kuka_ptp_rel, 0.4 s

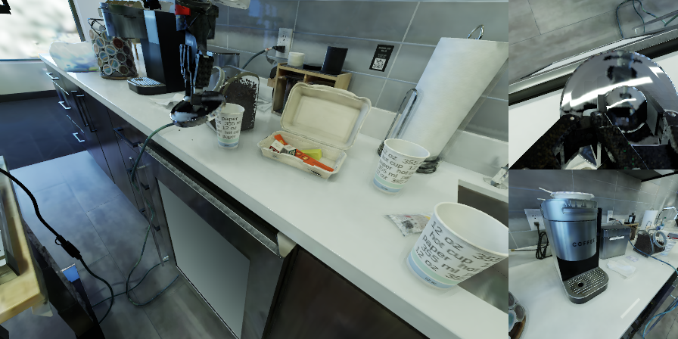R joints -13 4 -18 -114 1 113 -15, 461 -284 170, -10 6 -99, 30 95 3, 41. Camera 206 -686 302, 64 53 -56, 68 -73 9

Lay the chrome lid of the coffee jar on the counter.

PTP_REL {A1 -4.10, A2 16.02, A3 0.01, A4 20.12, A5 1.48, A6 -14.02, A7 -1.84}
GRIP(1.4)
